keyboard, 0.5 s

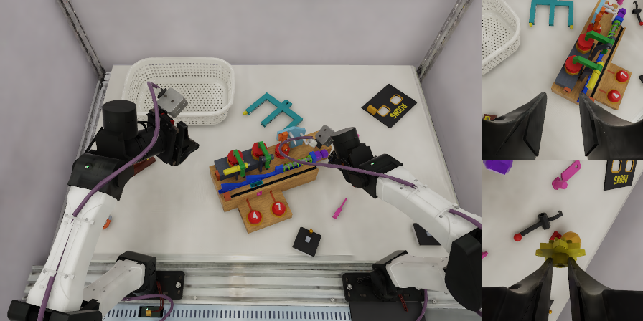R 315 829 477, 21 71 68, 57 -65 50, 19. L -123 664 443, 64 42 64, 73 -7 -68, 37. Camera 958, -1 86 50, 100 1 0

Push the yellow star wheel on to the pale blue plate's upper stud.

R> a117 r19 s32 i20 q11 j27 x14
